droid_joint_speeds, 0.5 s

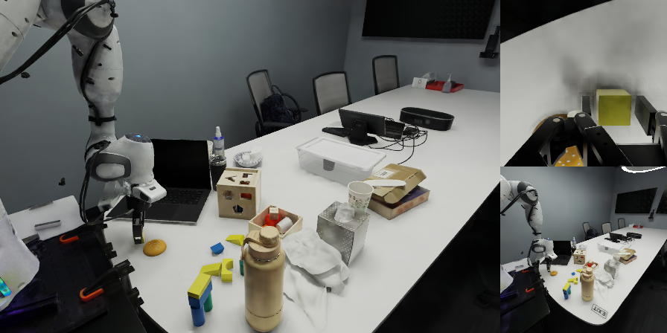R joints 23 46 8 -140 44 179 9, 318 182 23, -15 7 -99, 42 91 0, 49. Camera 118 -644 648, 57 69 -44, 77 -64 -1

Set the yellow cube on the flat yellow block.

[0.00, 0.00, 0.00, 0.00, 0.00, -0.02, 0.00, 1.00]
